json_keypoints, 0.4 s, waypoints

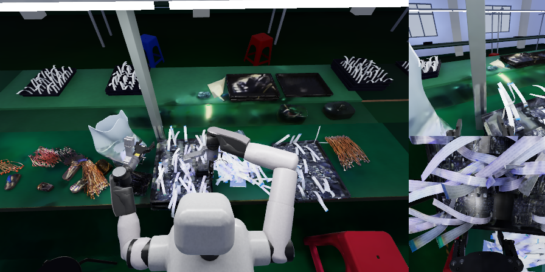R 387 -29 138, -19 2 -98, 98 -1 -19, 58. L 572 330 200, 94 -24 -24, -26 -97 -3, 70. Camera -99 20 1077, 63 -2 -78, -3 -100 0
{"right": {"points": [409.3, -32.2, 255.5, 348.6, -28.8, 144.9, 425.5, -29.8, 130.3]}, "left": {"points": [459.3, 359.4, 229.6, 560.3, 286.7, 198.9, 583.6, 374.0, 201.8]}}

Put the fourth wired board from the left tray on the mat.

{"right": {"points": [408.2, -17.8, 253.7, 347.0, -18.5, 143.4, 423.2, -18.6, 128.5]}}
